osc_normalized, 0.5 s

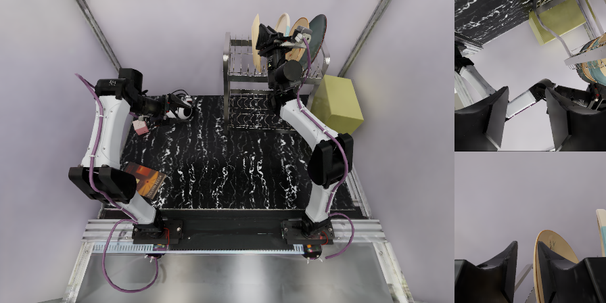R 542 -110 520, 79 8 61, 38 -84 -38, 25. L 331 165 343, 26 -69 -67, 90 -9 43, 47. Camera -119 10 853, 51 1 -86, 0 -100 -1

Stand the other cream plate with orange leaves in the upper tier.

[-0.218, -0.058, 0.007, 0.000, 0.016, 0.001, 0.18, 0.000, 0.000, 0.000, 0.000, 0.000, 0.000, -0.06]
